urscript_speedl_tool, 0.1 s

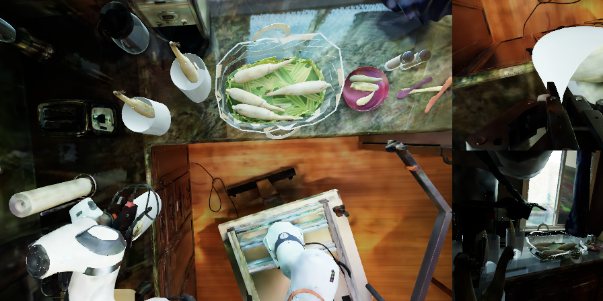R -417 678 -265, -1 100 -3, -17 -4 -99, 7. Camera 1066, -7 100 -6, 100 7 0

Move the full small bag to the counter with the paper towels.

speedl(in_tool([-0.104, 0.081, 0.003, 0.00, 0.01, -0.19]), a=5)
rq_move(255)
